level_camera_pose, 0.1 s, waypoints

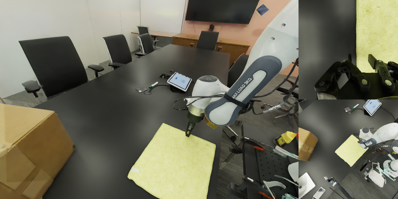R 245 557 450, 0 100 1, -53 1 -85, 45. Camera 579, 2 59 81, 100 -3 0
R561639363500600501447501415045

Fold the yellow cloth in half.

R561642363501600500449500414045
